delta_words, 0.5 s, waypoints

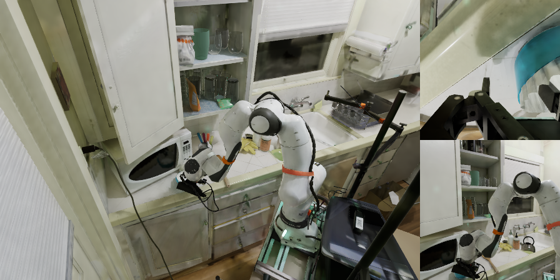R -88 1051 990, -1 84 54, -93 -21 30, 60. Camera 1095, 0 60 80, 100 0 0

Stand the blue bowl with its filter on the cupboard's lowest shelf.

R left 7 down 7 away 1 tipnear 1 open 1
